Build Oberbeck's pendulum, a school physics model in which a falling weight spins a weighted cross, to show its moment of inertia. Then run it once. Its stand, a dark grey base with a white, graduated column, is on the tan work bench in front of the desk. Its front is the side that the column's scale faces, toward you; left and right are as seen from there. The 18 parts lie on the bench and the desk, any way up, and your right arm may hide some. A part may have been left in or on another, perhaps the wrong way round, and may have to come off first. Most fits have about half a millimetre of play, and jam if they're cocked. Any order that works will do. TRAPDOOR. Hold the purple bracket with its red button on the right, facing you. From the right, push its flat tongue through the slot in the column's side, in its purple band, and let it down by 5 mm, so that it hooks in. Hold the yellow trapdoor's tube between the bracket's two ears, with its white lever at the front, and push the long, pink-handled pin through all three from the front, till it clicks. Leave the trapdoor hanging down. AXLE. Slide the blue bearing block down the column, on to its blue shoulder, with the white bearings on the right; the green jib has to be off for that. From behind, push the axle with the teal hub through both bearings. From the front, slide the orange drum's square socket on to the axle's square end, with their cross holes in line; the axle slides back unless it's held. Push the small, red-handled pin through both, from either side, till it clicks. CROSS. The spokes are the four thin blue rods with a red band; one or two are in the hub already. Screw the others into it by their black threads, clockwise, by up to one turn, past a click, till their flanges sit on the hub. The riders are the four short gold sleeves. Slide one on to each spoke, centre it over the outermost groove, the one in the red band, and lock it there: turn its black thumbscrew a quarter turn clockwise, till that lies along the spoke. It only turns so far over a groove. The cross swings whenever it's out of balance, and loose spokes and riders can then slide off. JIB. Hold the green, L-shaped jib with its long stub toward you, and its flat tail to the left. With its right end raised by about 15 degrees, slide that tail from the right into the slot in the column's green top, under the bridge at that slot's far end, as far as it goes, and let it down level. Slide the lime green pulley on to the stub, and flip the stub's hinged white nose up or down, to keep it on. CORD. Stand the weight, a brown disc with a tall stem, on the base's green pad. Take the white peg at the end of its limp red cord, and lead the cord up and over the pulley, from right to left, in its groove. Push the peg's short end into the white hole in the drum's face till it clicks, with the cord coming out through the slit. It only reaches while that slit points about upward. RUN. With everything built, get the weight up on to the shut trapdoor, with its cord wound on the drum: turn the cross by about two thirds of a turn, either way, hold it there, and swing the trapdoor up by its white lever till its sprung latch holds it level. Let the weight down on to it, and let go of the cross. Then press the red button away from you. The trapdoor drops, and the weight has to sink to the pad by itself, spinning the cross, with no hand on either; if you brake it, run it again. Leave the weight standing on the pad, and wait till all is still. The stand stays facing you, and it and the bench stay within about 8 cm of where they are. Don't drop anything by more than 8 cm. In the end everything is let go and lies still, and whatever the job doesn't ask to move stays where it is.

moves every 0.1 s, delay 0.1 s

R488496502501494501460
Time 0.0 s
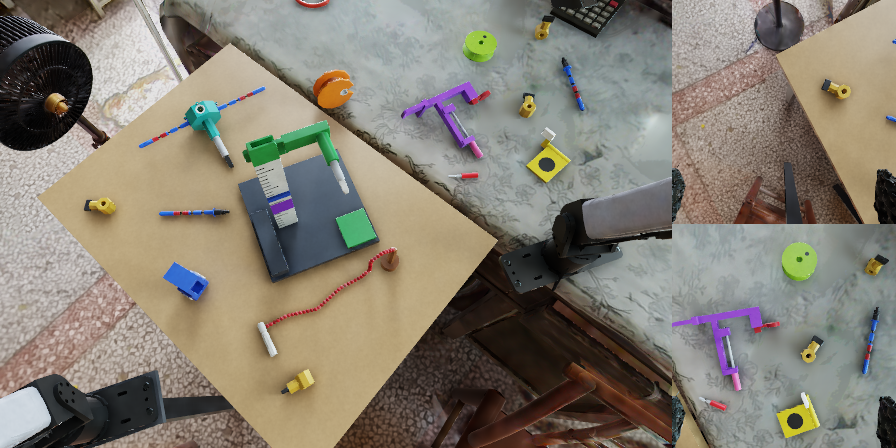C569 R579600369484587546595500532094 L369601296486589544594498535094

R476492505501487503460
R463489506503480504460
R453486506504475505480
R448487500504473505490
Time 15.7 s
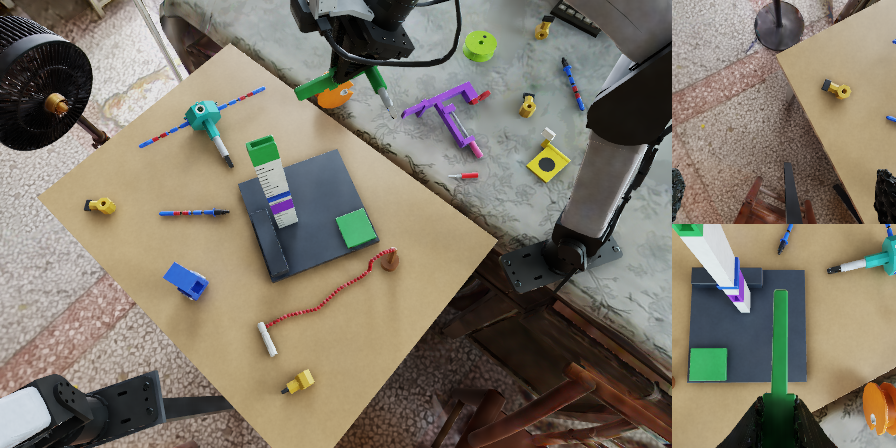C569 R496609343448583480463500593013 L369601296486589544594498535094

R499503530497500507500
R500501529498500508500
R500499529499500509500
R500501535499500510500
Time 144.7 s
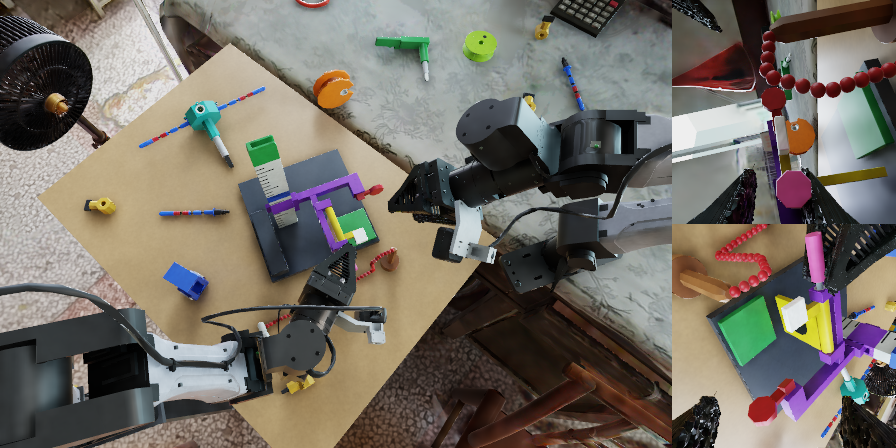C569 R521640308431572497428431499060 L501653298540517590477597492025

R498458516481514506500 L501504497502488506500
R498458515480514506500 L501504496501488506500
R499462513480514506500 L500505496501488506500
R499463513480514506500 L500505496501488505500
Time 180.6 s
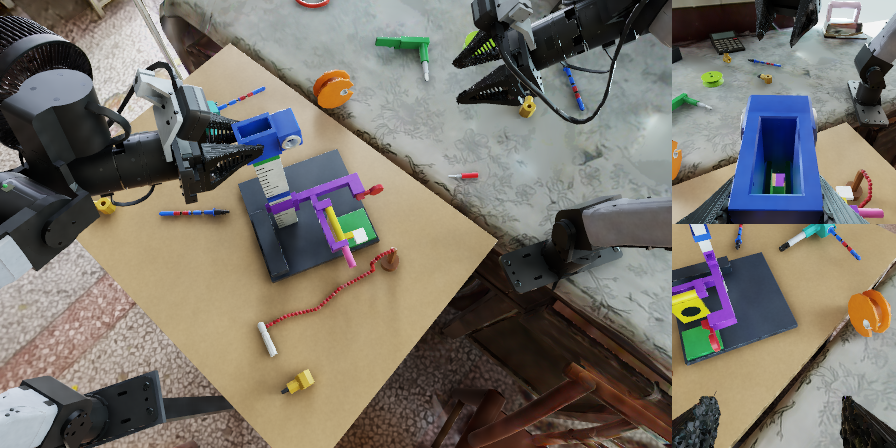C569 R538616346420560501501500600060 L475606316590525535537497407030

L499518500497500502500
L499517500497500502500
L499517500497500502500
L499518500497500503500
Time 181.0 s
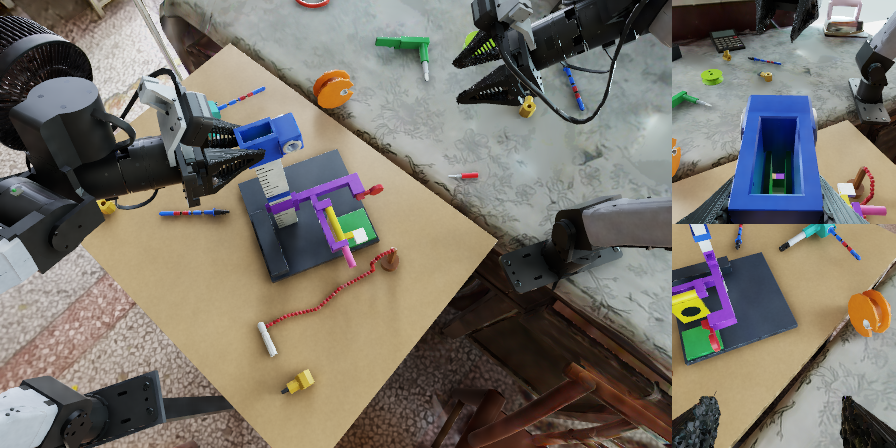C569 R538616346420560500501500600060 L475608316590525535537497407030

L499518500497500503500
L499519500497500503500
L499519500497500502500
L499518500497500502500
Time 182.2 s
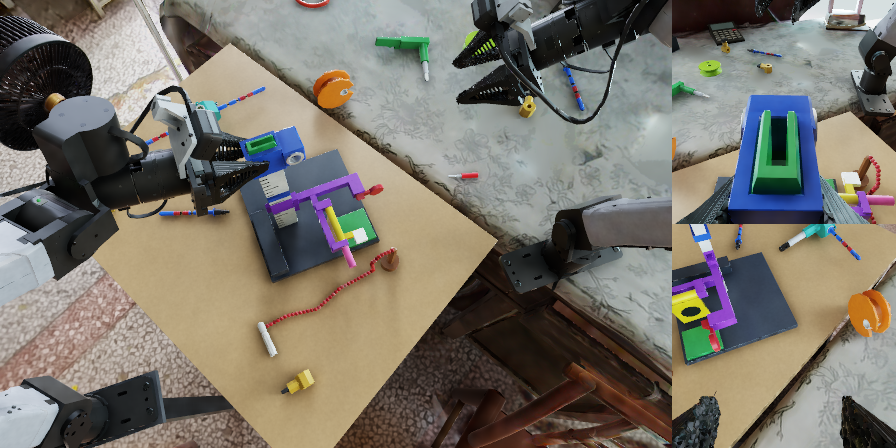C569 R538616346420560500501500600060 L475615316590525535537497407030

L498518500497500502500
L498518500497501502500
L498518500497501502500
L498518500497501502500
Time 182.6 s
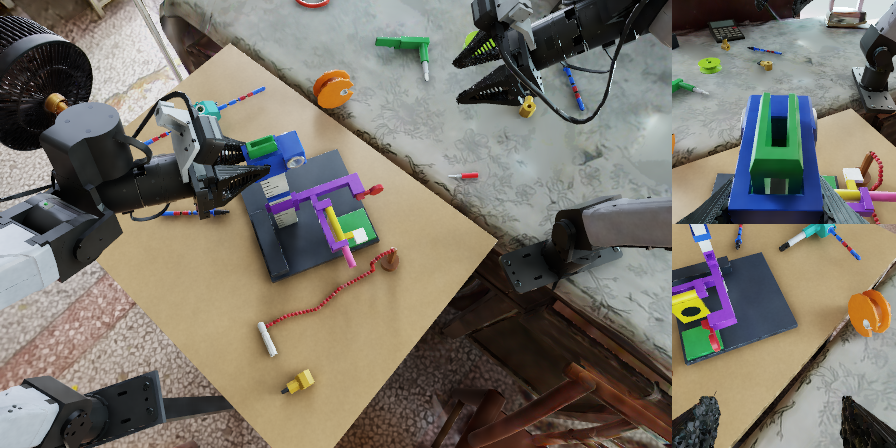C569 R538616346420560500501500600060 L475618316590525535537497407030

L498518500497501502500
L498518500497500502500
L498517500498500502500
L498517500498500502500
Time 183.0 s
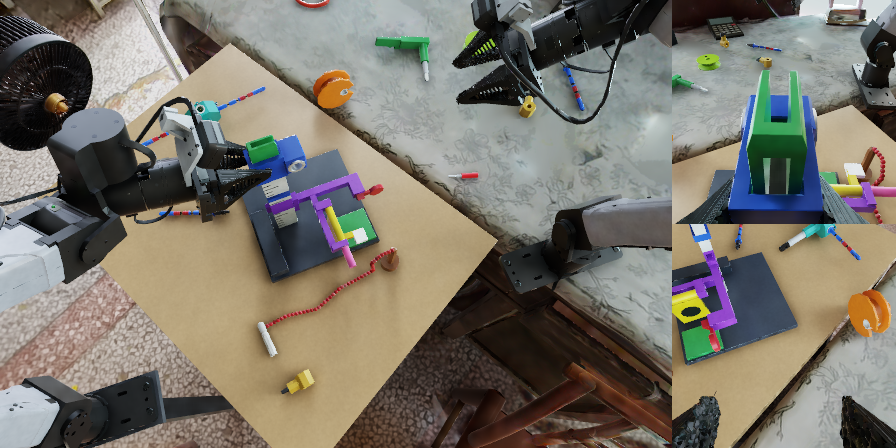C569 R538616346420560500501500600060 L475620316590525535537497407030

L498518500497500502500
L498518500497500502500
L498518500497500502500
L498518499497500502500
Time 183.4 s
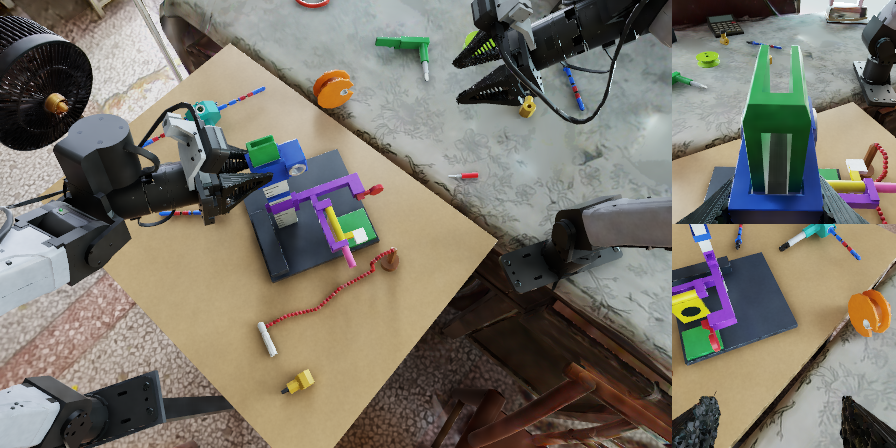C569 R538616346420560500501500600060 L475622316590525535537497407030

L498516500497500502500
L498518500497501502500
L498519500497501502500
L498518499497501502500
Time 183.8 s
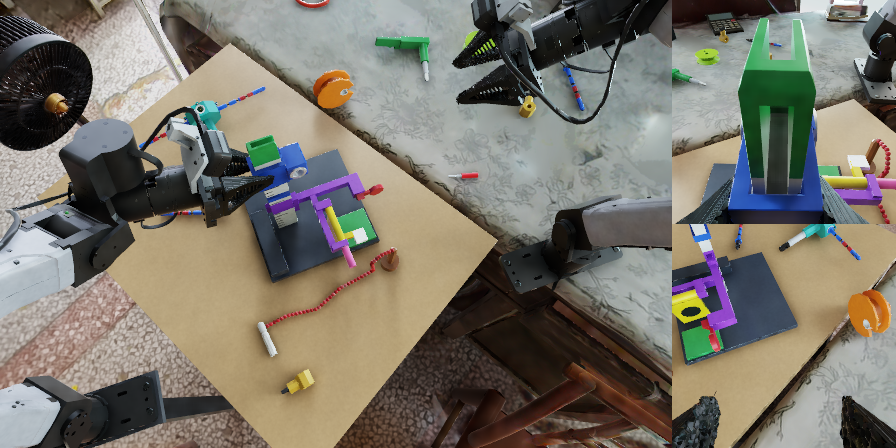C569 R538616346420560500501500600060 L475625316590525535537497407030

L498517499498500502500
L498517500
L498517499498500502500
L498519499497501502500
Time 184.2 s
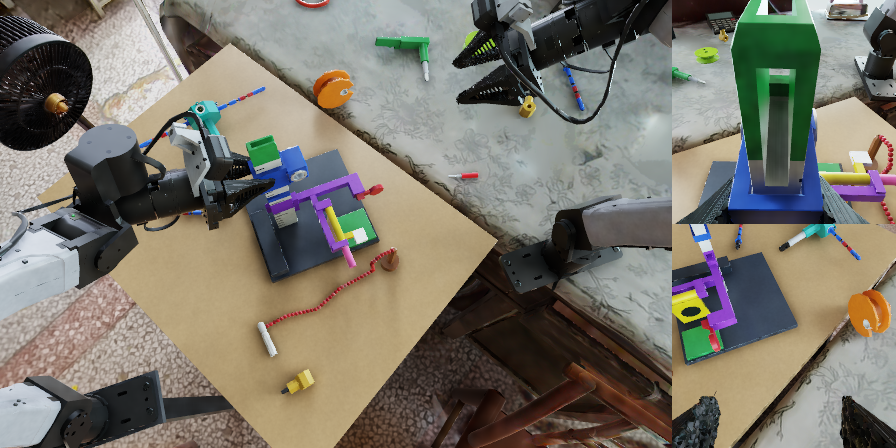C569 R538616346420560500501500600060 L475627316590525535537497407030

L498518498497501502500
L499518498497501502500
L499515498
L500514499499501501500
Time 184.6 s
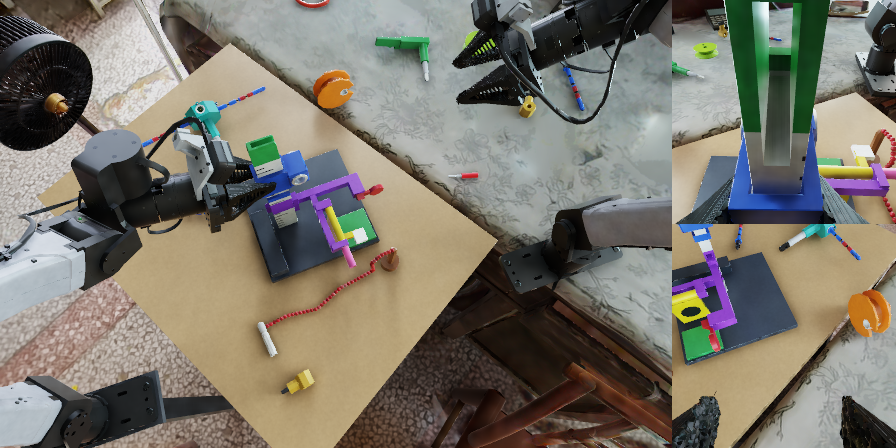C569 R538616346420560500501500600060 L475629316590525535537497407030

L501514499
L501513499500501500500
L501510499
L501507499
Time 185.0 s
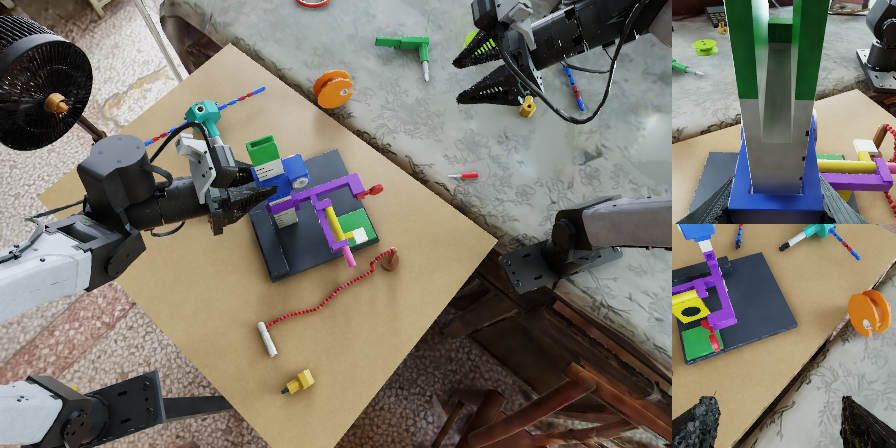C569 R538616346420560500501500600060 L475632316590525535537497407030

L501505499
L501504499
L501505500
L501504499
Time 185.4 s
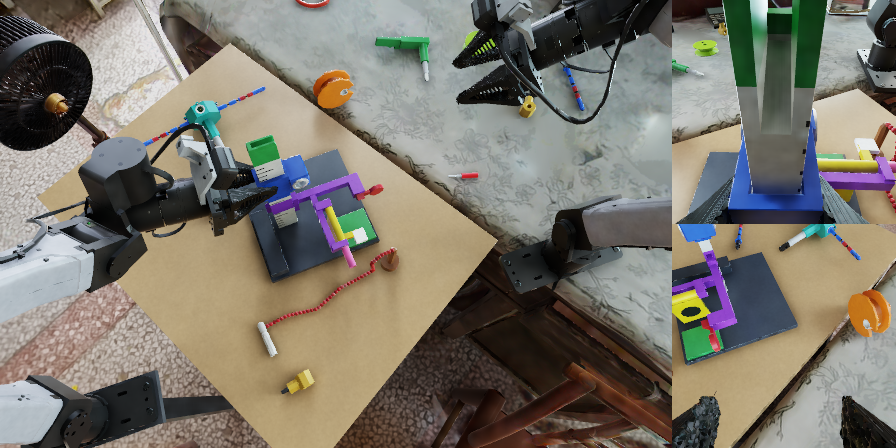C569 R538616346420560500501500600060 L475632316590525535537497407030

L500503499
hold
hold
L500502499499501501514
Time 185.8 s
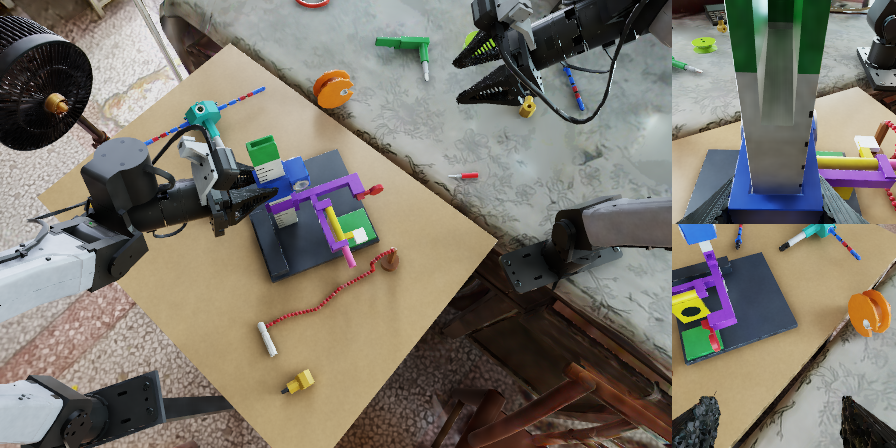C569 R538616346420560500501500600060 L475633316590525535537497407030

L500504498498501501514
L498501497499501501509
L497499496499502501500
L492498494
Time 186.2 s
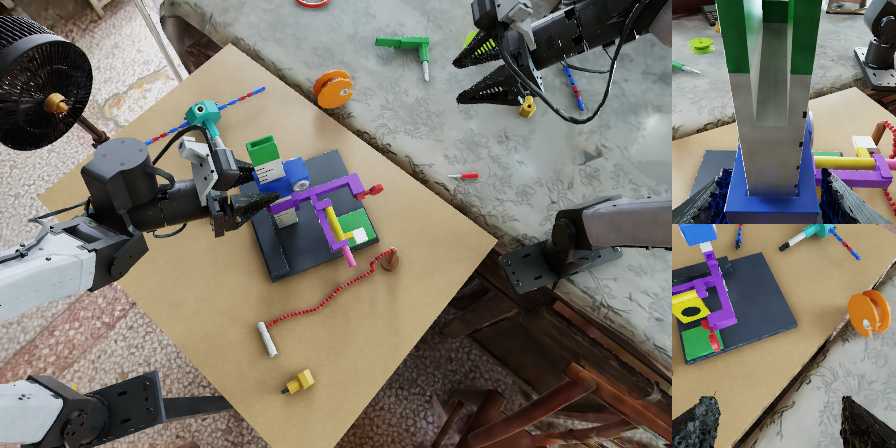C569 R538616346420560500501500600060 L475633315591525534536497407043

L487497492
L480496490
L476495487498500502500
L476489489499500502500
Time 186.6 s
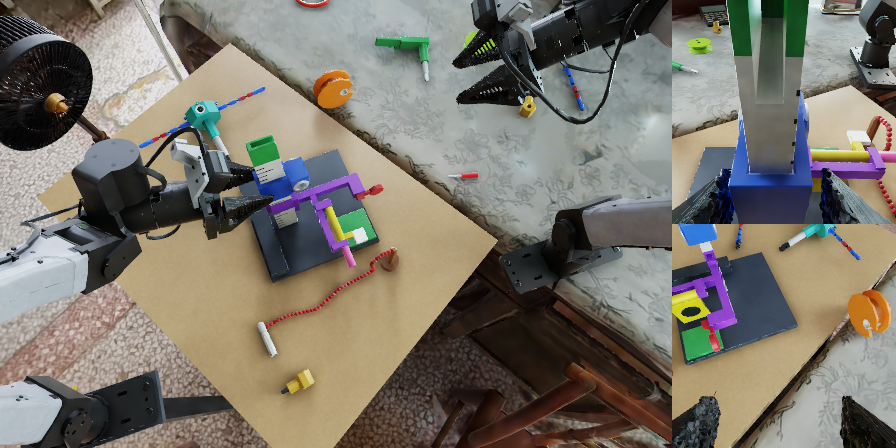C569 R538616346420560500501500600060 L471632314591524533535497406043

L478486492500501502500
L475495495498500504505
L472504497496499506505
L467507507496496509500
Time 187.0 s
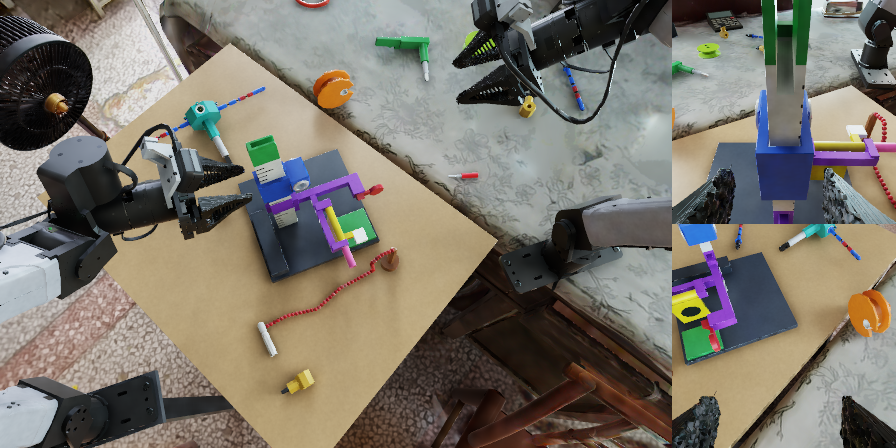C569 R538616346420560500501500600060 L464629313590525535536498407048

L464505515498494511500
L468500517500494511500
L470497522501494512500
L470501525501494513500
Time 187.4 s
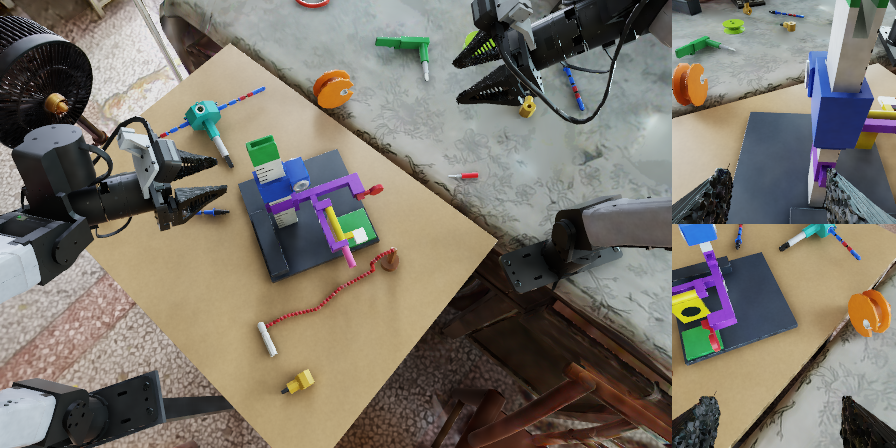C569 R538616346420560500501500600060 L454631319585532541542502409048

L468505530500493514500
L465511533498492516500
L464515533497492517500
L465514532497492517500
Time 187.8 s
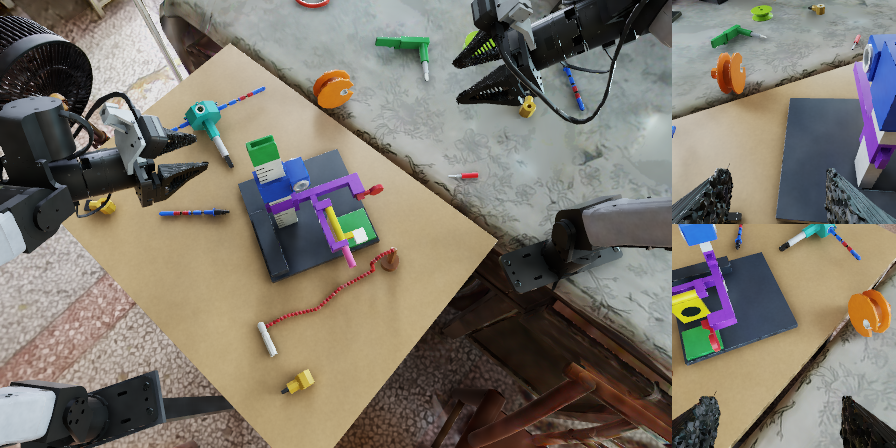C569 R538616346420560500501500600060 L445631330579540547547510412048

L464516530496493517500
L463518529495493517500
L463519527495494517500
L463521526494494517500
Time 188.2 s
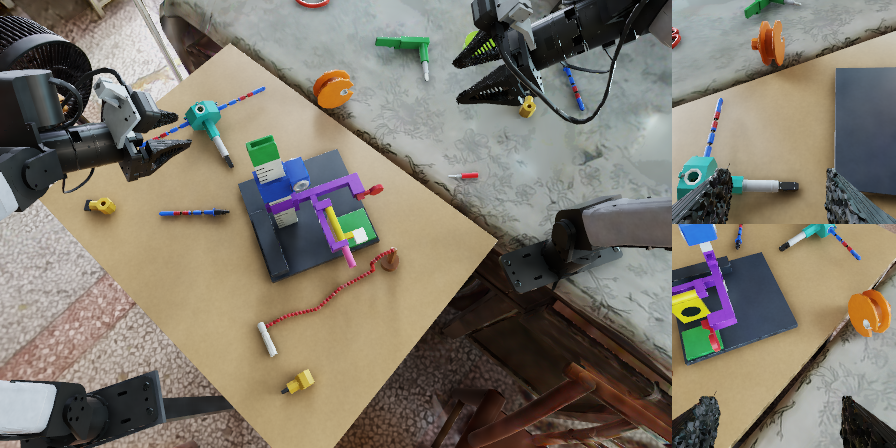C569 R538616346420560500501500600060 L437634340572548551550516415048

L464522526494495516500
L465522524494496515500
L469526525494496514500
L473527524494497514500
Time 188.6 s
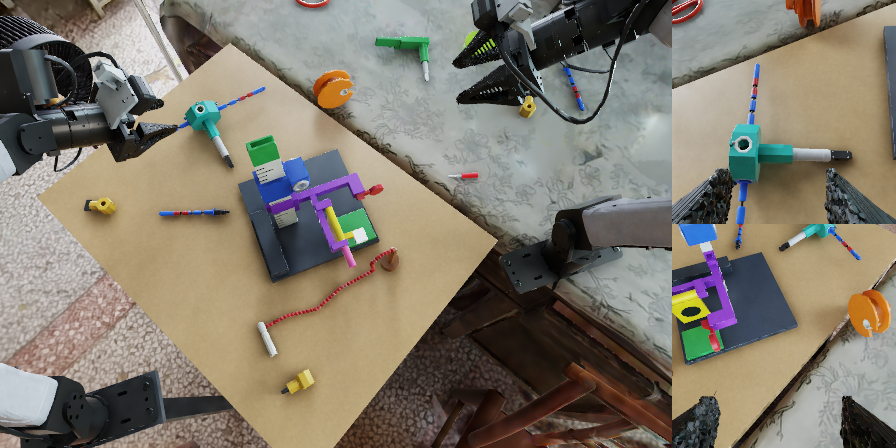C569 R538616346420560500501500600060 L427640351562558553551521417048

L477527523495497512500
L481520515495497510500
L487518509495497508500
L493516507495498506500
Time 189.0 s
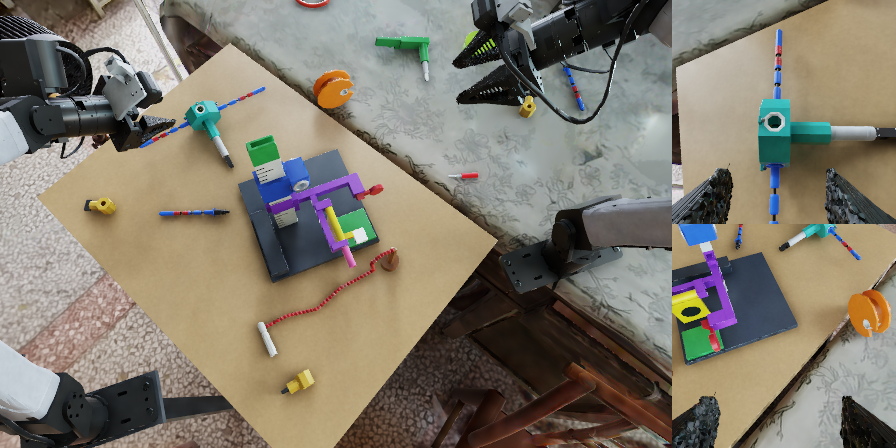C569 R538616346420560500501500600060 L423647358557563552550524417048

L497517507495498505500
L499516507495498504500
L499513506496498504500
L500508507498498503500
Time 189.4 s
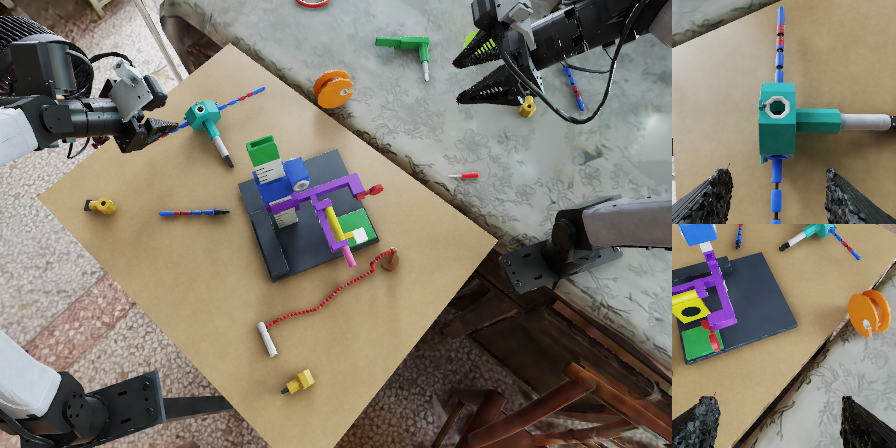C569 R538616346420560500501500600060 L422653359556566551550522416048

L501506508499499503500
L502505508499499503500
L502506509499499503500
L502504508499499503500
